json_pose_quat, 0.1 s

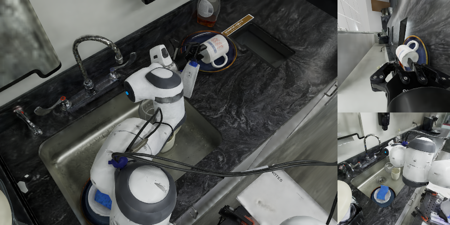R 654 -355 101, 10 -97 -22, -2 22 -98, 40. Camera 173 177 855, 40 -31 -86, -62 -79 0
{"arm": {"position": [0.654, -0.355, 0.101], "rotation": [0.031, -0.040, 0.779, -0.625], "gripper": 0.040}}

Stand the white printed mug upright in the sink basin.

{"arm": {"position": [0.667, -0.392, 0.092], "rotation": [0.038, -0.049, 0.778, -0.626]}}
